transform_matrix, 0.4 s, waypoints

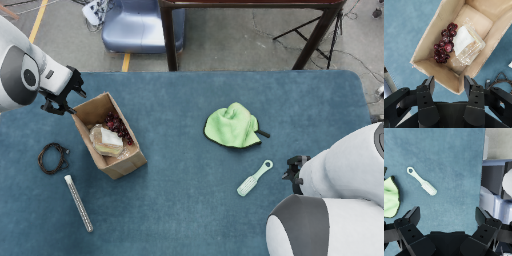R 324 -252 305, -3 2 -100, -100 2 3, 85. L 606 305 223, 6 -12 -99, -90 42 -10, 46. Camera 252 -38 876, 39 0 -92, 1 -100 0
right matrix: -0.020 -0.999 -0.025 0.324 -1.000 0.019 0.019 -0.252 -0.019 0.025 -0.999 0.305; gripper: 0.085
left matrix: -0.426 -0.903 0.057 0.606 -0.900 0.417 -0.124 0.305 0.089 -0.104 -0.991 0.223; gripper: 0.046

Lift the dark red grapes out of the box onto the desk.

left matrix: -0.345 -0.917 0.199 0.599 -0.938 0.345 -0.035 0.265 -0.037 -0.199 -0.979 0.191
